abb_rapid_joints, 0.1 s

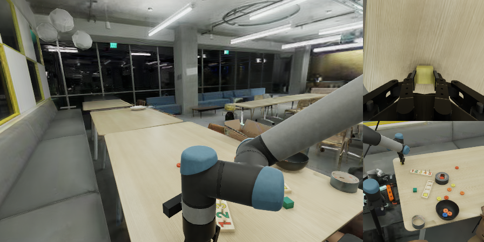R joints -159 -78 117 -129 -90 26, 408 300 29, 0 0 -100, -9 -100 0, 29. Camera 195 563 477, 68 -69 -24, -72 -70 -3
MoveAbsJ [-159.0,-78.4,117.5,-128.8,-90.1,26.1], vmax, fine, tool0;
g_MoveTo 29.2;

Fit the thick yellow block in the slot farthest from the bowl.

MoveAbsJ [-159.1,-78.9,116.9,-127.7,-90.1,26.0], vmax, fine, tool0;
g_MoveTo 0.0;
